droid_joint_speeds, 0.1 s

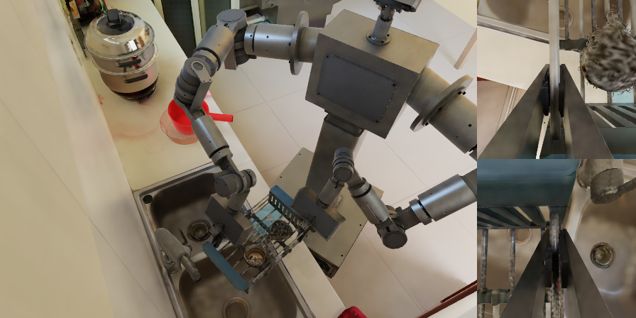R joints 0 92 -28 -52 77 72 89, 672 -124 93, 46 -9 -89, -20 -98 0, 6. L joints 46 100 -35 -95 -8 122 -60, 483 95 104, 42 -9 -90, -20 -98 0, 6. Torso joints 35. Base. Camera 1008 229 1228, -47 -36 -80, -61 80 0

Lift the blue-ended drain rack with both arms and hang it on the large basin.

[0.00, 0.00, 0.00, 0.00, 0.00, 0.00, 0.00, 1.00, 0.00, 0.00, 0.00, 0.00, 0.00, 0.00, 0.00, 1.00, 0.000, 0.022, 0.038, 0.10]
